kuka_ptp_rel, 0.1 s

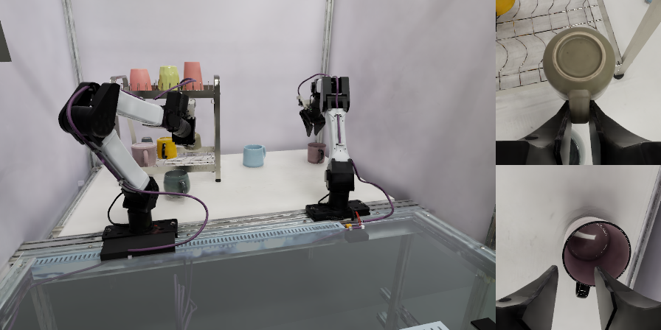R joints -16 128 124 -54 -10 -25, 518 -437 151, 55 3 -83, 18 -98 8, 37. L joints -36 57 35 -1 -16 -6, 298 148 189, 88 -29 -37, -32 -95 -2, 15. Camera -824 188 469, 92 -22 -31, -23 -97 0

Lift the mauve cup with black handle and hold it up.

R: PTP_REL {A1 0.07, A2 -0.34, A3 -0.58, A4 0.43, A5 0.26, A6 -0.02}
R: GRIP(37.7)
L: PTP_REL {A1 -0.01, A2 -0.03, A3 -0.09, A4 0.11, A5 -0.09, A6 -0.20}
L: GRIP(0.0)
